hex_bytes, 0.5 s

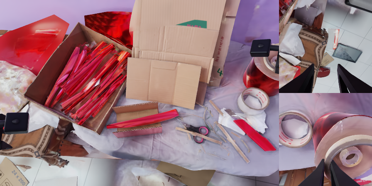R 358 528 309, 6 99 15, 34 -16 93, 9. L -386 463 108, 0 100 0, 16 0 -99, 35. Camera 664, -9 90 43, 99 10 0

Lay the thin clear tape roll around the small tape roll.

7F08008757C680680FFE7800800800800800800984
